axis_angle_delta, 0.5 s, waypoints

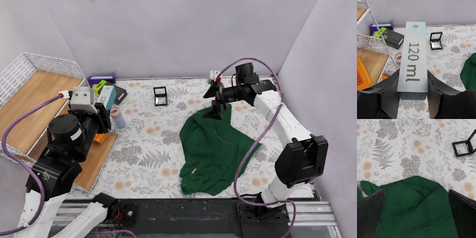R 361 -83 261, 11 91 -40, 99 -11 2, 92. L 248 265 395, 98 -3 -18, -3 -100 -2, 35. Camera -121 7 903, 55 2 -84, 0 -100 -3

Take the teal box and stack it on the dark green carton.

right position: -5.5 6.4 2.9; rotation: 0.06 0.10 0.99 19.4; gripper: 9.2
left position: 0.1 -4.1 -0.2; rotation: -0.11 -0.25 -0.96 22.1; gripper: 0.0
